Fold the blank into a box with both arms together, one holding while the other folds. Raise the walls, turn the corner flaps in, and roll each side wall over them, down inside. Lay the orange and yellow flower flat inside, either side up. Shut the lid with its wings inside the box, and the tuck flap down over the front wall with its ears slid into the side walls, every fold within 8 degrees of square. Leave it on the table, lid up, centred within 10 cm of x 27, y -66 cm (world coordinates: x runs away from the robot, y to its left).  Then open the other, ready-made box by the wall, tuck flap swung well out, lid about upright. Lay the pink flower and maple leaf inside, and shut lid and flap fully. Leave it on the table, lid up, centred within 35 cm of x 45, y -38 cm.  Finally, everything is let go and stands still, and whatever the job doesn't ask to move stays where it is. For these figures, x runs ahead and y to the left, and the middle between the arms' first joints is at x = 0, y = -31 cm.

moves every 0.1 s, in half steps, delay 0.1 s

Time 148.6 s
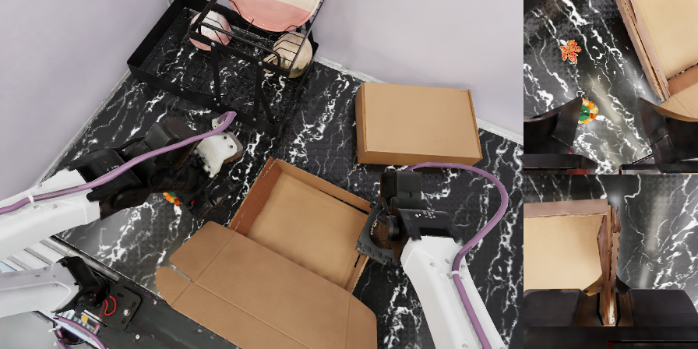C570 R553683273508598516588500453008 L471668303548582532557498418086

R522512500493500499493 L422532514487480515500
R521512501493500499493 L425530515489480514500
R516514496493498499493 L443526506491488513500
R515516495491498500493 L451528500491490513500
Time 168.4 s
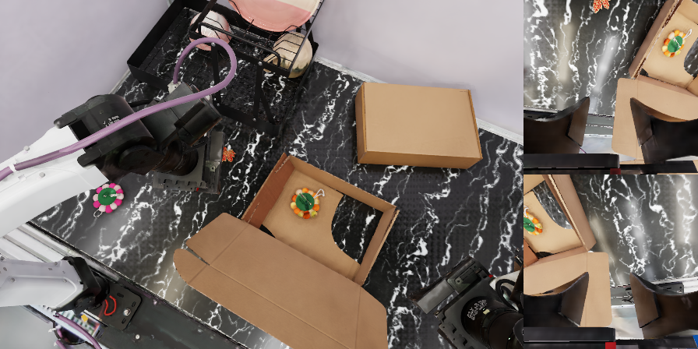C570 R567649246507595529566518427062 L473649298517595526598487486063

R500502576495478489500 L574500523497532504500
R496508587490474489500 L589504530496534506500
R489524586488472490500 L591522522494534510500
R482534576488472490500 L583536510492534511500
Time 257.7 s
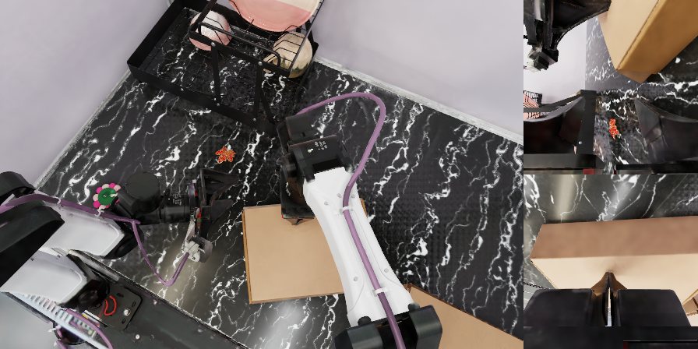C570 R516675287494600505600505505000 L484676301596526512482589459077

R515532459478498487500
R515532459478498487500
R515532459478498487500
R515532459478498487500
R515532459478498487500
R515532459478498487500
R515532459478498487500 L506498486500496500500
R515532459478498487500 L513498473500494500500
R515532459478498487500 L510500475502492499500
R515532459478498487500 L505498479502488499500
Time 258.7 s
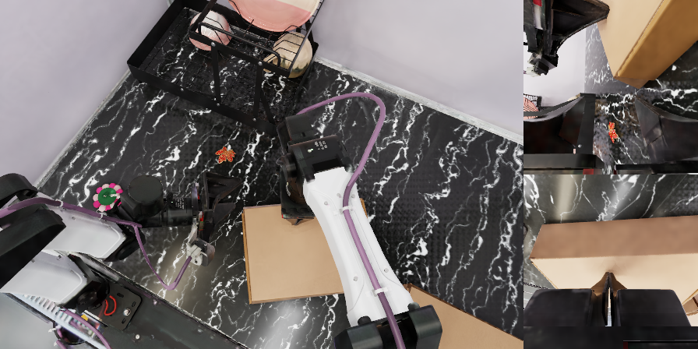C570 R516675287494600505600505504000 L486676298596526511481589458077

R515532459478498487500 L499496489502482499500
R515532459478498487500 L502498490502482499500
R515532459478498487500 L500498491502486499500
R515532459478498487500 L502494504504486498500
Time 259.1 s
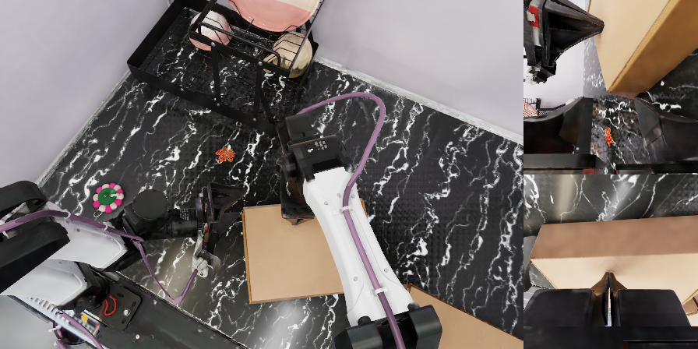C570 R516675287494600505600505504000 L489677293596526513481589458077

R515532459478498487500 L504494512502488499500
R515532459478498487500 L504496509502490499500
R515532459478498487500 L508494512502492499500
R515532459478498487500 L513494513502492499500
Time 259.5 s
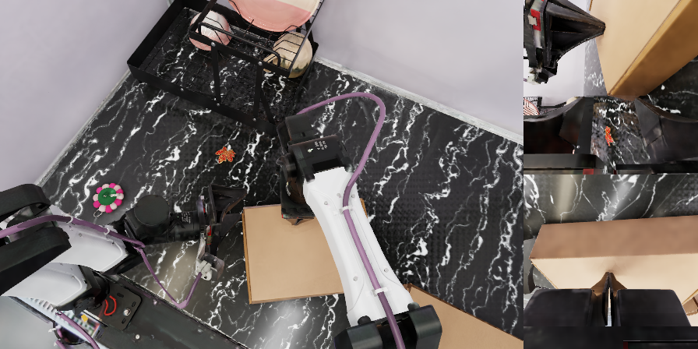C570 R516675287494600505600505504000 L489677294595526516482589458077

R515532459478498487500 L515490513502494499500
R515532459478498487500 L513488513504494498500
R515532459478498487500 L508492512502494499500
R515532459478498487500 L508490512
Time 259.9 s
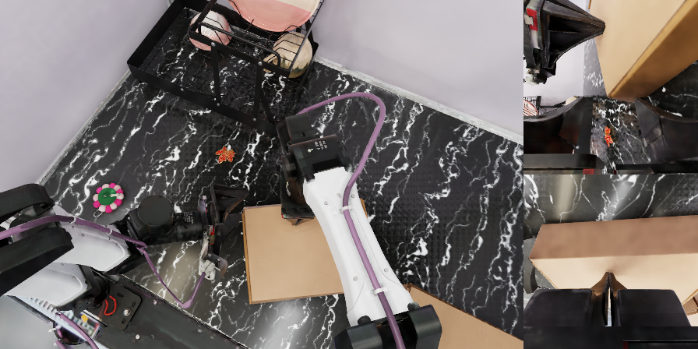C570 R516675287495600505600505504000 L490677294595527517483589457077

R515532459478498487500 L507490510
R515532459478498487500 L507490510
R515532459478498487500 L506490508
R515532459478498487500 L505490506
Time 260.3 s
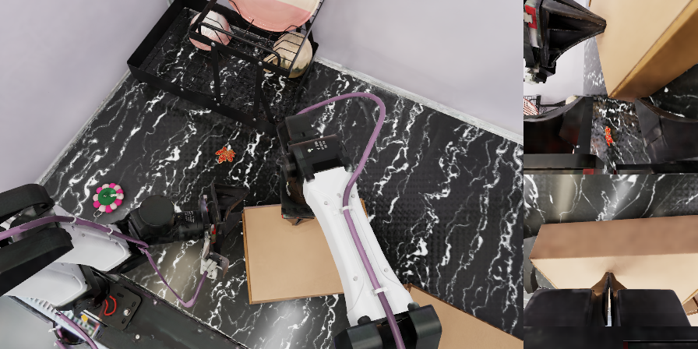C570 R516675287495600504600505504000 L490677295594527519483589457077

R515532459478498487500 L504492503
R515532459478498487500 L503492501
R515532459479498488500 L503492501
R515532459479498488500 L503492501
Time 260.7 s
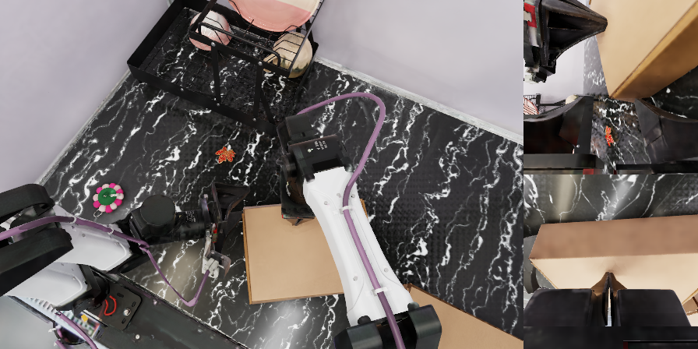C570 R516675287495600504600505504000 L490677295594527519483589457077

R515532459478498487500 L503492501
R515532459479498488500 L503492501
R515532459478498487500 L503492501
R515532459478498487500 L503492501
R515532459478498487500 L503492501
R515532459479498488500 L503494501
R515532459479498488500 L503494501
R515532459479498488500 L503494501
R515532459478498487500 L503494501
R515532459478498487500 L503494501
R515532459479498488500 L503494501
R515532459479498488500 L503494501
R515532459478498487500 L503494501
R515532459479498488500 L503494501
R513532460479498488500 L503494510
R513532460479498488500 L501492520
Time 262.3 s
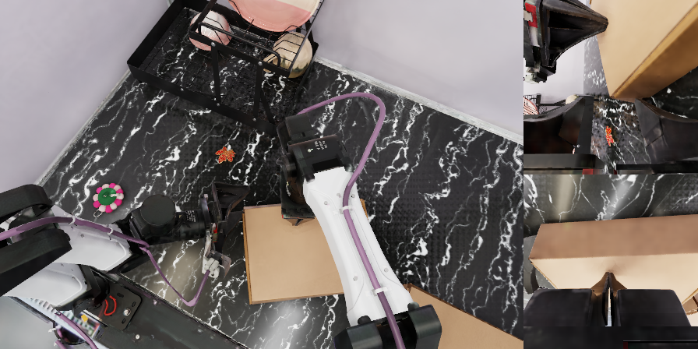C570 R516675287495600504600505504000 L491677295594527519483589457077

R513532460479498488500 L501482533
R513532462479498488500 L500478540
R511532463479498490500 L500470536
R508530467482498491500 L497470526500506504500
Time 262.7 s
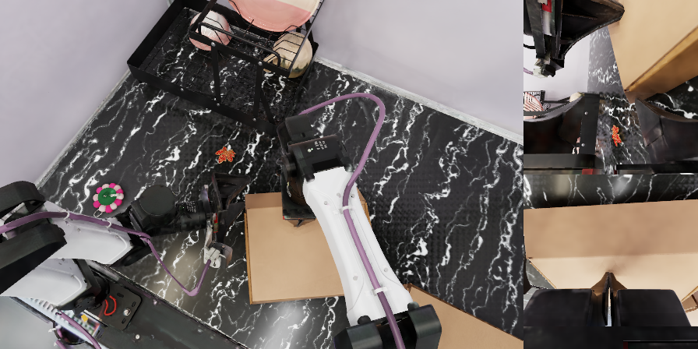C570 R517675286497600503600503504000 L491672301595523521487590458078

R508530467482498491500 L495478512497506508500
R506530468483498493500 L491484504495506512500
R506530468483498493500 L492492493492504515500
R506530468483498493500 L490498485488504517500
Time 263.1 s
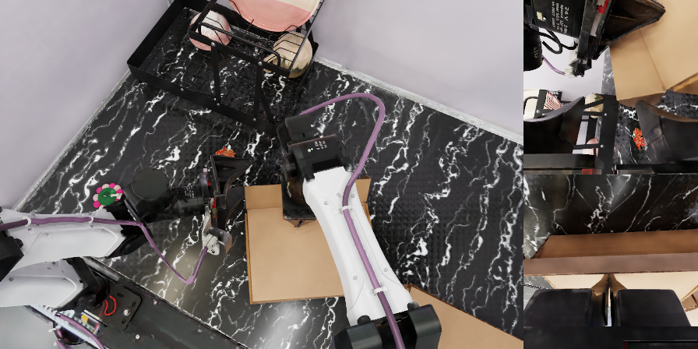C570 R517675286497600503600503504000 L493661305596518521491592462078

R506530468483498493500 L493502472488504517500
R504530469483498493500 L496500466490504516500
R505530470483498493500 L497510468492504515500
R503530474486498494500 L500518473491504513500
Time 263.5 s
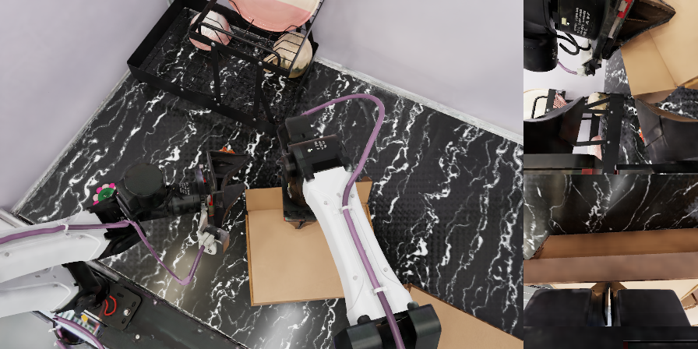C570 R517675284498600501600502503000 L492656303595520522489591461078

R500530482489498496500 L499524485492504511500
R499530485489498496500 L499526489492504511500
R499530485489498496500 L499526489494504510500
R497530486489498496500 L499526489494504510500
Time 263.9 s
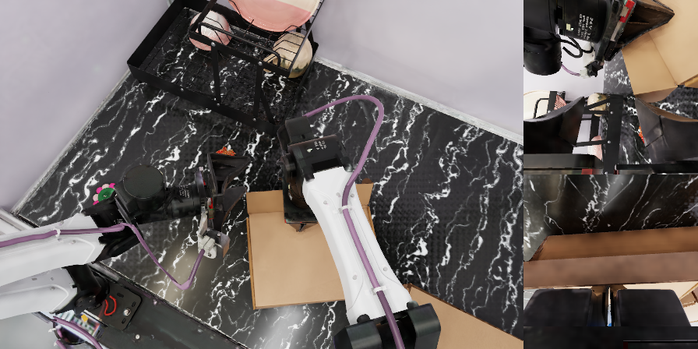C570 R518676284499600499600501503000 L492655302595522521488591460078

R497528486490498498500 L499526489493504508500
R497528486492498497500 L499524489495504507500
R497530486492498497500 L497524490495504507500
R497530486489498496500 L498520492496502506500
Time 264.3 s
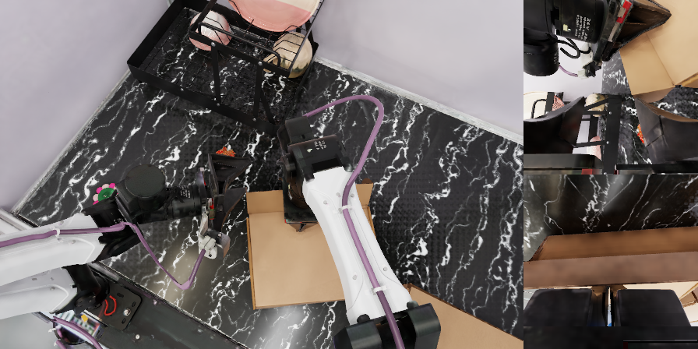C570 R518676284499600499600501503000 L492656302595523520486590459078

R499530485489498496500 L497516495
R499528485490498498500 L497512499
R497528486492498497500 L496510502
R497530486490498498500 L496508502
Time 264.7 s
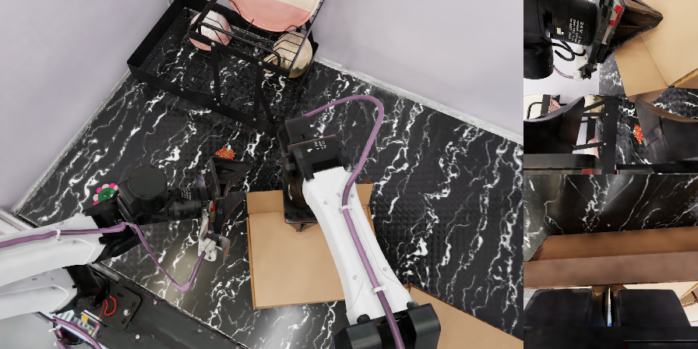C570 R518676284499600499600501503000 L492657301595525518484590458078

R497530486490498498500 L496506502
R497530486490498498500 L496504502
R497528486492498497500 L496504502
R499530485491498496500 L496504502
R497530486491498496500 L496504502
R497530486490498498500 L496504502
R497530486490498498500 L496504502
R497530486490498498500 L496504502
R497530486492498497500 L496504502
R497530486491498496500 L496504502
R499530485491498496500 L496502502
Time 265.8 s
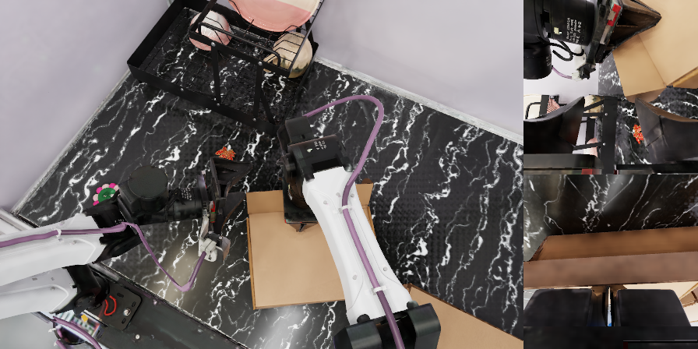C570 R518676284499600499600501503000 L492658300595526518484589458078

R499528485489498496500
R497530486490498498500
R497530486490498498500
R497518486490498498500 L470498499499500498466
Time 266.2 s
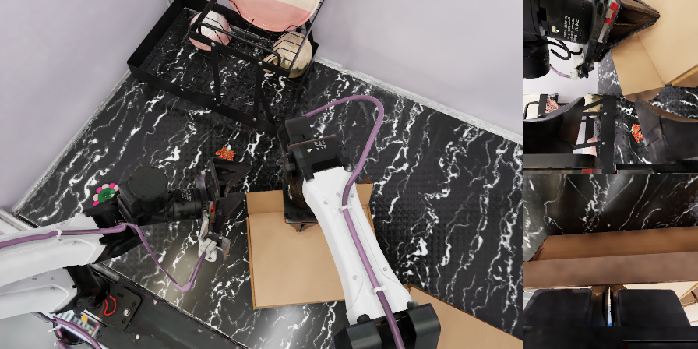C570 R518676284499600499600501503000 L492659301595526519484589458078

R497508486492498497500 L442498495499500498466
R497504486491498496500 L430496490499502498475
R513498489500492504500 L448490490487500500500
R528492493511488513500 L477498485471502505500
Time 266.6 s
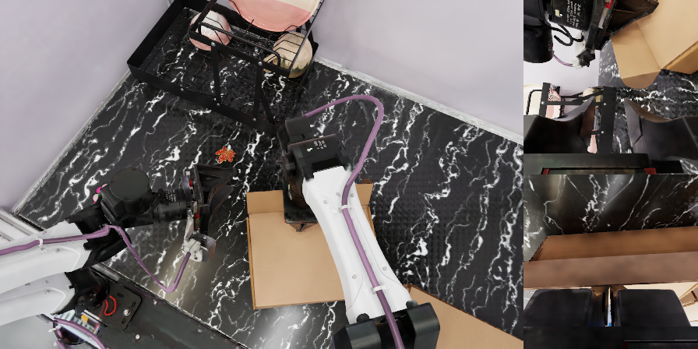C570 R518676284499600498600501503000 L483656301595523523488590459044

R544488498524484521500 L496510482453500510500
R557484503531480527500 L503506487443494511500
R563480515538480528500 L506488495439490508500
R565474528546478529500 L508484494438488506500
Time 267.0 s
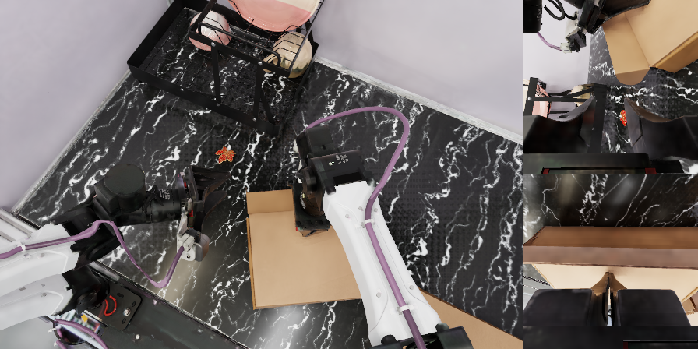C570 R522675281488599505599511508000 L482659299593531519484582445044

R562470534552476528500 L505488493436488507500
R560466539556474528500 L505494488435488508500
R562460543560474526500 L505498488433488509500
R561456546562474525500 L504496487433488509500
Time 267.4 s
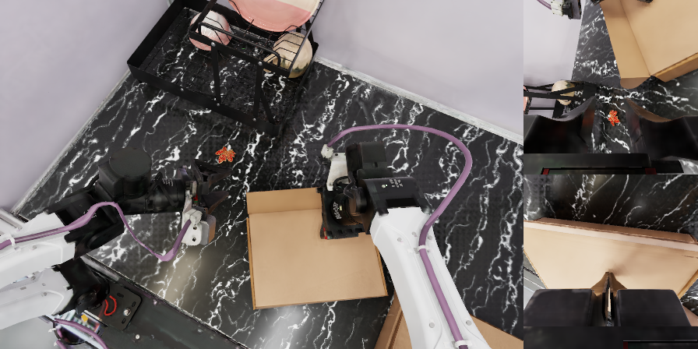C570 R531675280471594517595526515000 L484656300591538516486566426044

R560452548563474524500 L504494487432488507500
R557448547564474526500 L504490487432488507500
R554446545566474525500 L507492487432488507500
R550444542566474525500 L511492486432488507500
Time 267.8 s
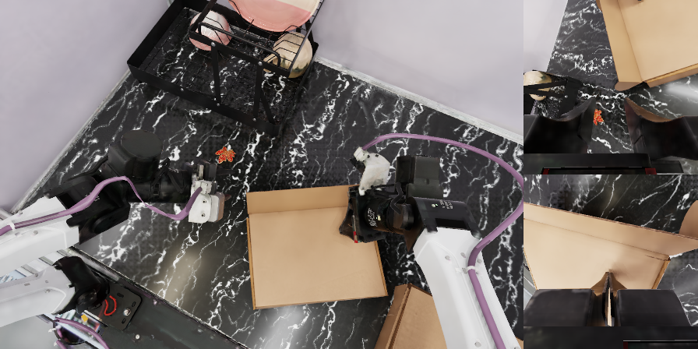C570 R541674283457584532590536526000 L485657299588546511489543410044

R546446539565476523500 L517500485434488506500
R544448538564476522500 L524504486434486506500
R540448536563476522500 L529506486434486506500
R537450533563476522500 L532504488435486504500
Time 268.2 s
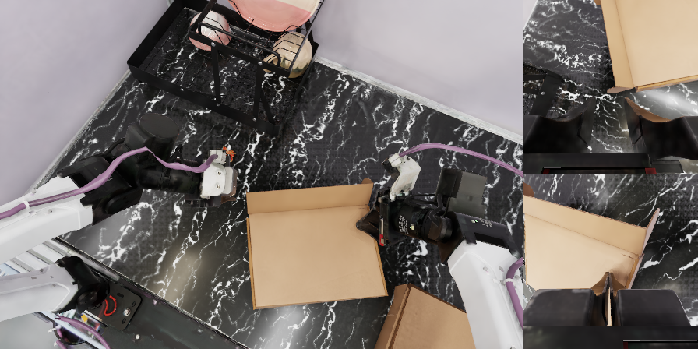C570 R550673286444569546582542539000 L488659299585553503495513401044

R533454530559476524500 L536498487435488504500
R530464525557476525500 L536496487436488503500
R517470521545478518500 L529488486451492500500
R513468518545480518500 L524488486455492500500
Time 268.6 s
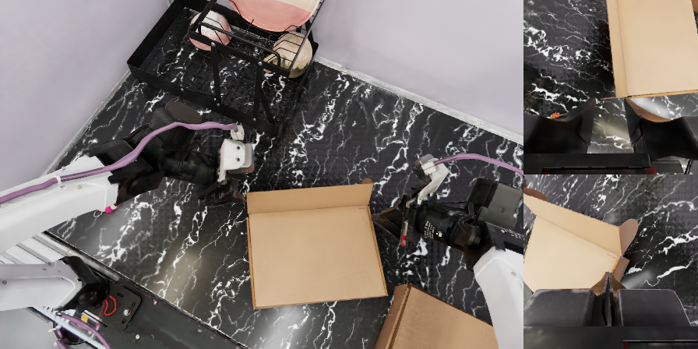C570 R556672289435555553576542549000 L492662299583556496502490401044

R511462517544480516500 L524486486457494499500
R516460519544482516500 L526486489459494498500
R517460516537486511500 L521484492466496499500
R516456519536488509500 L517484489470498499500
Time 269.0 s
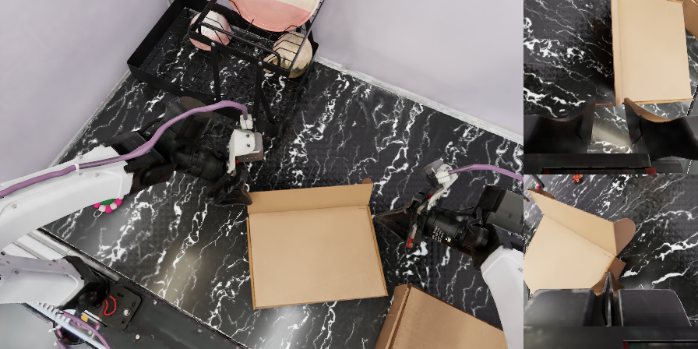C570 R559674289428543554569544557000 L495665299582556490508472404044

R515448521538488508500 L518480491472498498500
R515446521538488510500 L521480492471498496500
R521452519537490511500 L521484492468498498500
R519456515532490511500 L521484492468498498500
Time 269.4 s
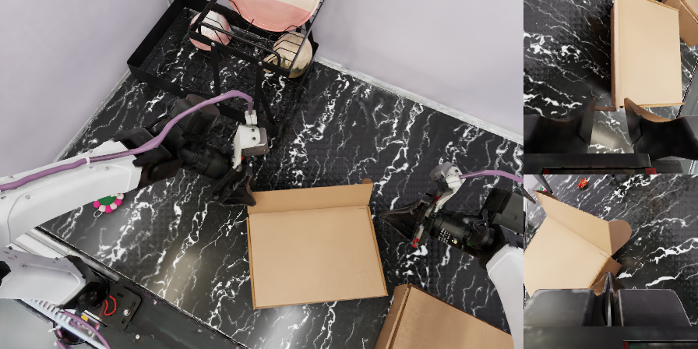C570 R561673290425536555566542562000 L496665298582556488510465407044

R513454513529490508500 L517480494476498496500
R506452513527492504500 L512478492483500497500
R503452510524494504500 L507476492487502496500
R500452509521494503500 L508476494489502496500
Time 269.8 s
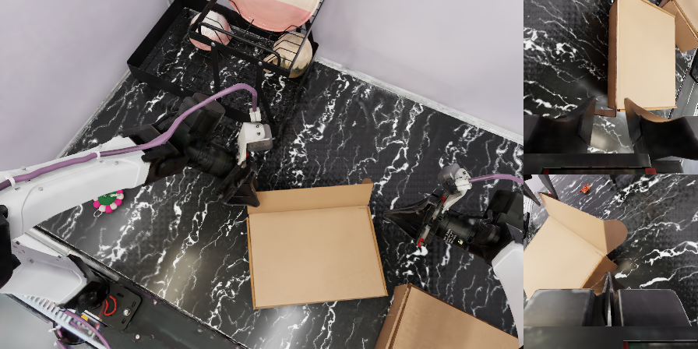C570 R563673291423531555564541565000 L497666298582556485512458410044

R502454508521496501500 L507476496491502496500
R502456508521496501500 L506476495491502496500
R504458509518496500500 L507478496494502496500
R504462509515498499500 L503488496495502498500
